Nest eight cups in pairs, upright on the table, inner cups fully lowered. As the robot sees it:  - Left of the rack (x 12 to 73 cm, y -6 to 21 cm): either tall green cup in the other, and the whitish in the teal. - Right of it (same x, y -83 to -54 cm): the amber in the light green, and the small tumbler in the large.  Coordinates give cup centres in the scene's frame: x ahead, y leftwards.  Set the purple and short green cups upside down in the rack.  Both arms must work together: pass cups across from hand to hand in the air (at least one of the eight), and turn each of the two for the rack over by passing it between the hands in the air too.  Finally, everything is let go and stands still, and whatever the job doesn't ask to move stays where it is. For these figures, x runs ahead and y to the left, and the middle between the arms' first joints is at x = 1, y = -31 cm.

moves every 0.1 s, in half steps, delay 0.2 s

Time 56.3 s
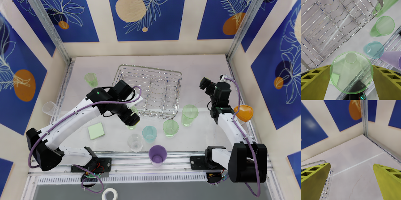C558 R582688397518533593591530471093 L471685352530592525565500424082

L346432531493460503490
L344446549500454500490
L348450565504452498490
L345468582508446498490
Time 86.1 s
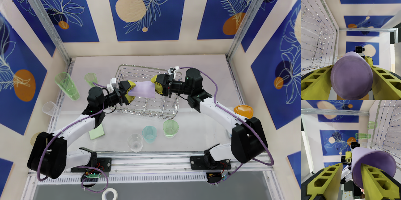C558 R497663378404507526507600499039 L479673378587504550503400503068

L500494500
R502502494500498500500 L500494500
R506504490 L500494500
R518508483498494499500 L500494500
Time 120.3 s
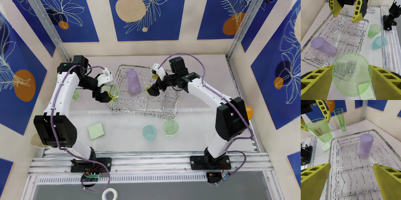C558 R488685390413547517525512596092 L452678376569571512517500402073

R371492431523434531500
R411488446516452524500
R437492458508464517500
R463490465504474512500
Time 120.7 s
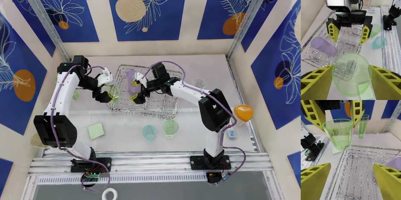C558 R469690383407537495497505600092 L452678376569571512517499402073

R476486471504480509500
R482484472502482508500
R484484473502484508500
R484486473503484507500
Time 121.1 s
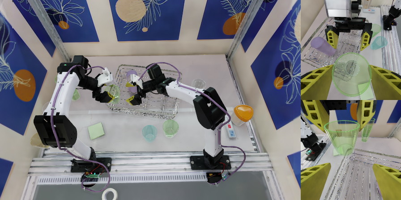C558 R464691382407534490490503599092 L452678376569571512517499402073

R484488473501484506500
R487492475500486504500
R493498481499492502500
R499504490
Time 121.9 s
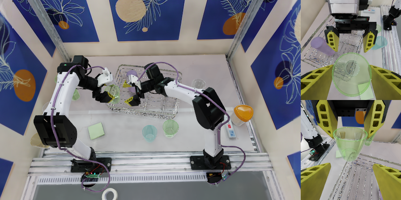C558 R462688378406531484483500599092 L452678376569571512517499402073

R503506499
R503506499
R503506499
R503506499
R503506499
R503506499
R487506501
R472506504498506499500
R446504499498506499500
R428496497500508500500
R427480499502506504500
R437472503504506505500
R456468510507506507500
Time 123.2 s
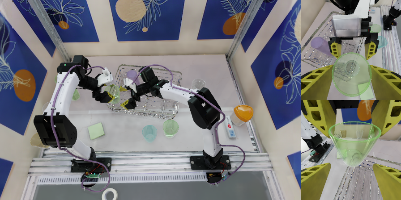C558 R454692374408534481481505598092 L452678376569571512517499402073

R467472515507506507500
R479478515506506506500
R484480518506506506500
R487480518504506505500
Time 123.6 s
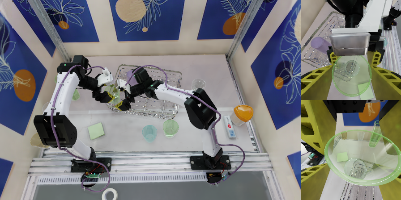C558 R449690373408534481481504598092 L452678376569571512517499402073

R487480518506506506500
R487480518506506506500
R488482516504506505500
R489482514504504505500
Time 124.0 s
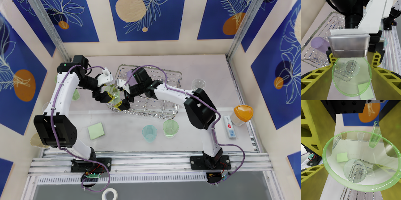C558 R449690373408534481481503598092 L452678376569571512517499402073

R492484509504502505500
R496490507504502505460
R499496502502500504460
R500500500500500500460
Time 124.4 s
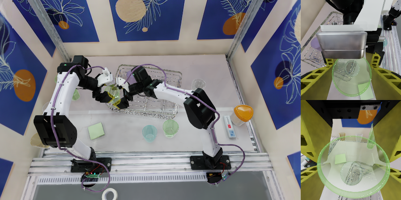C558 R448688375407532484483501599073 L452678376569571512517499402073

R500500500500500500460
R500500500500500500460
R500500500500500500460
hold
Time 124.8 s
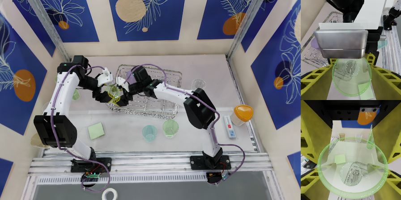C558 R448688375407532484483501599067 L452678376569572512517500402073

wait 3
L499498497500502500521
L498498496498502499521
L489486488497504498519
L478474479495506497500
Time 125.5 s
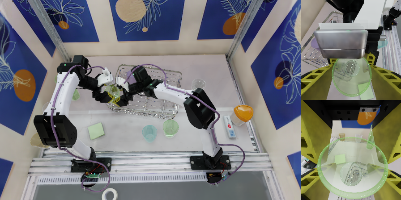C558 R447688375407532484483501599067 L452678376569572512518500402082

R504494500501502503490 L450454478498494499500
R508490503 L422436482503480499500
R522486507502508504490 L392454480510448499500
R537484509502514501490 L375476473516422501500
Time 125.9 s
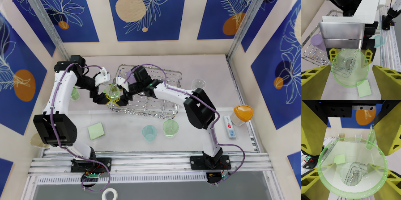C558 R447688375406531484484501599067 L448676376568572512520497402092

R576476510502524501490 L372498452515406502500
R609450512504532505490 L373510453515398502500
R651424515506542506490 L369522460511396505500
R677416519507550507490 L365532463510394504500
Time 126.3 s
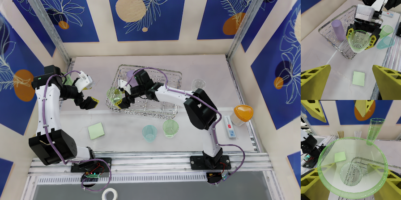C558 R452693374407534488489505599067 L429675369558571540557499418092

R692432514505552503490 L363532463508392505500
R695454505500552500490 L360530459508390505500
R693470498500548500490 L357526457509388508500
R691484490498546496490 L352526454511386509500
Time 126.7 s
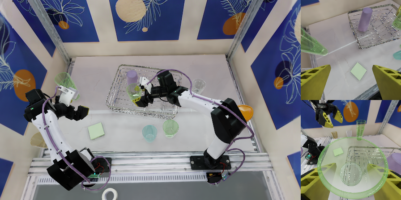C558 R479684375406533511513503599067 L410682360529570565592499460092

R688498486498544496490 L348524449511384512500
R686508482497542498490 L344520444513382513500
R682522485501542498490 L339520441510380514500
R675530485506538499490 L336522437509378513500
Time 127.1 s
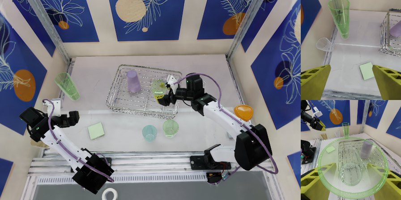C558 R509678377412530537539500592067 L391691352490570571599498516092

R662558491508534498490 L340520435510378514500
R653582497508530498490 L342514431512376519500
R628610495512524496490 L348506430512378522500
R606612496523520493490 L352504428511380524500
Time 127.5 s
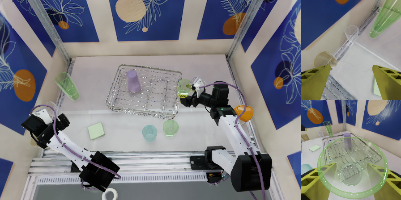C558 R543685379429530564567499574067 L371701342452571552572497570092

R570614494526512493490 L370490440510398525500
R547610497526506493490 L387478450510414525500
R524590496523500493490 L417472467508442524500
R512570496520498494490 L438474478503460521500
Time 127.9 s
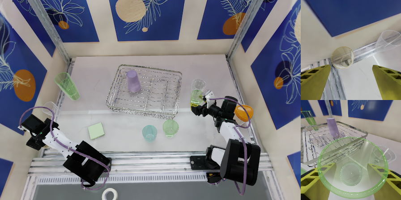C558 R559711379439532573577502564067 L355710333436574521530499595092

R503544495520496494490 L454464487503476521500
R500534493517496496490 L462460493503482521500
R499518494515496495490 L465456495503488521500
R499510494511496497490 L469456497503490521500
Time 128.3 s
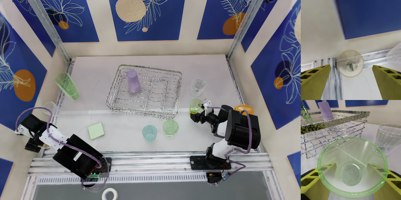C558 R560726378440533573578504563067 L351713331433573513518499598092

R499500494511496497490 L469458497502492520500
R499504490508496498490 L472458496503490518500
R497504489506496499490 L473462497501492517500
R499502487506496499490 L479466499501494513500
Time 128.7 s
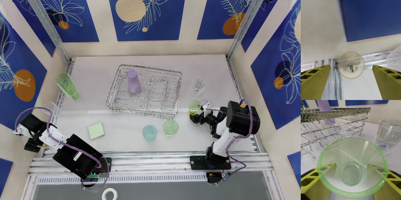C558 R560729379440532573578502563067 L349711331431571512516500599092

R498504485502496501490 L485474502502498508500
R496508483 L493484503
R497506482 L499494502
R497506482
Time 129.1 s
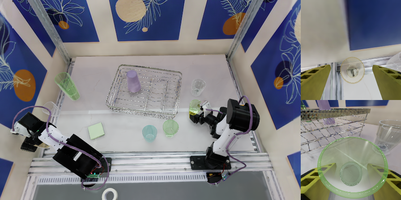C558 R560729380440531574578500563067 L347707330427568510514500599092

R498508480
R498508480
R498506480
R496506481
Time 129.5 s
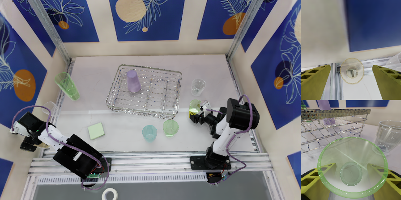C558 R560729380440530574577499563067 L346707331427567510514500599092

R495506485 L503502499
R496508488494498501490 L503502499
R496508491494500501490 L503502499
R497506493493500503490 L503504499
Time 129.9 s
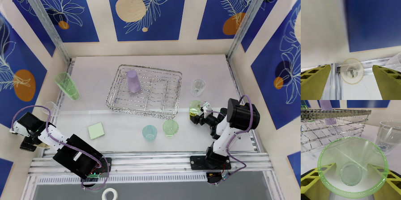C558 R560729378439529574577498564067 L346707331426567510514500599092

R499506494493500503490 L503504499
R498506496493500503490 L503504499
R499506497494500501490 L504504500
R499506497 L503502502
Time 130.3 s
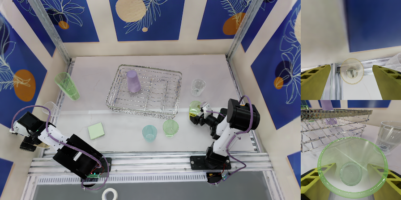C558 R560729378439530573576499565067 L346707331427567510514500599092

R500504500 L502502501
R500504500
hold
hold
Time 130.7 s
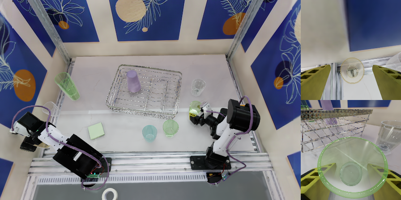C558 R560729377438530573576499565067 L347707331427568510514500599092

hold
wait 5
R499504497497500501527 L498516503501500498500
R498504492494498501527 L495532508503500495500
R499504483491496504524 L492550509504500493500
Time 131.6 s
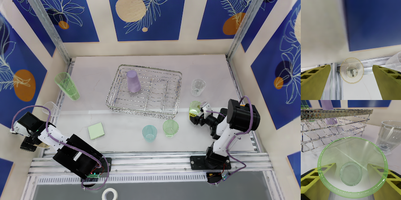C558 R560729377438530573576499565068 L347707331427568511514500599092

R502486485499494502500 L487568509504500493500
R508462472501492503500 L493570503
R509448459500490507500 L497564498501498498500
R516418451507490504500 L500548493500496500500
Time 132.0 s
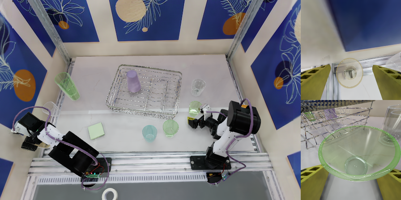C558 R559732373437536569576510564092 L346712333429570512516499599092

R520404449511490505500 L503540492498496499500
R522406457513492501500 L503532492
R519416462512492500500 L504530490
R513430461504494500500 L505528492
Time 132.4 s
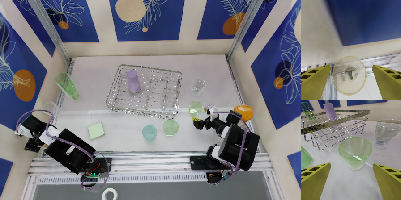C558 R565721367439535571577508563092 L346717333430570513516498599092

R515426465505496496500 L506528490
R521422463499498494500 L506528490
R523424463494500494500 L506528490
R540418459484506492500 L505524492
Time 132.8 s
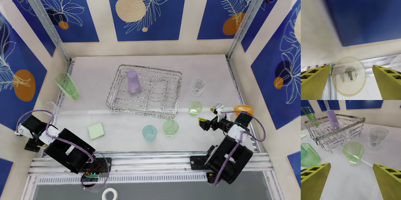C558 R570711362441537571579508561093 L346717333429569513516498599092

R552420455474514488500 L502512494
R588424454463532477500 L498502496
R614432451453546466500 L498498496
R616472462457546463500
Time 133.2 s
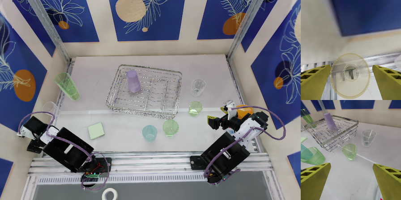C558 R579698357449546572584510553093 L347721332431571511515499599092

R608506476463542465500
R572528486476528478500
R555522499489518479500
R545508507498512480500
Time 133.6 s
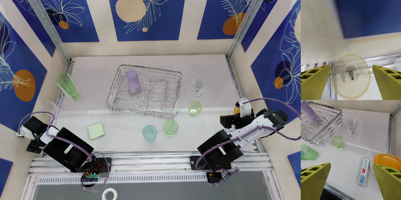C558 R594694351471568567595509531093 L346720332430570511514499599092

R539504510505508482500
R535498512506506483500
R532496513508504484500
R532496513508504484500
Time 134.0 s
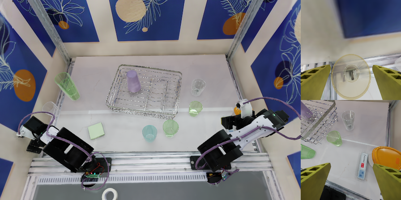C558 R596695350474571565596508528093 L346720332430570511514499599092

R531494515508504484500
R529496514508504484500
R524496510507502485500
R518496509506502490500
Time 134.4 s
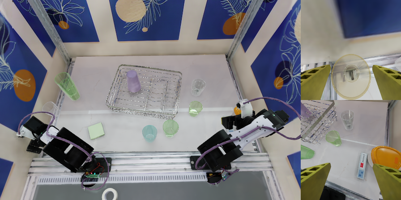C558 R597695350477571566596506527093 L346720332430570511514499599092

R513496506504500493500
R507498504
hold
hold
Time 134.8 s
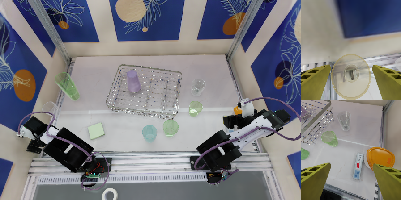C558 R599695351480571568596502526093 L346720332430570511514499599092

hold
hold
L500500500500500500460
L500502500500500500460
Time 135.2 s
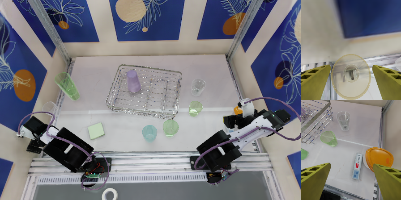C558 R600695352481571568596501526093 L346720332430570511514499599092

L500500500500500500460
L500502500500502500460
L500500500500502500460
L500500500500502500460
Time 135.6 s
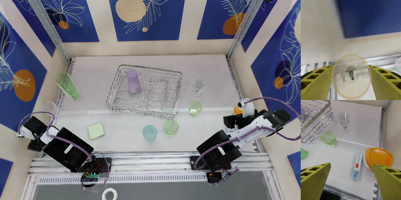C558 R600695352481571568596501526093 L346720332430570511514499599072

L503496499
L503490499500500500490
L516482493499498494490
L527476487494496491490
L546446484493496489490
L554418482491496487490
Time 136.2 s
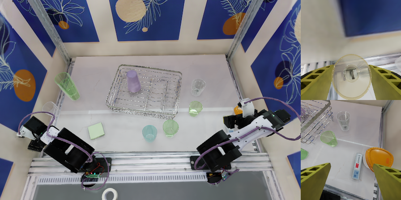C558 R600695352481571568596501526093 L347720331431571510514499599072

L579390495497508493490
L598378502499518497490
L630400508500532500490
L647422507502540501490
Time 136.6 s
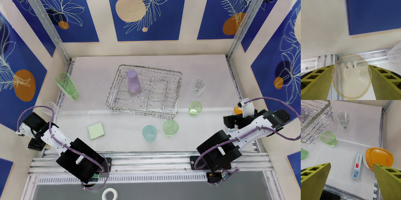C558 R600695352481571568596501526093 L358706331433573513518500598072

L645440506503542502490
L634442501505538503490
L609446507505532503490
L591452510502524504490
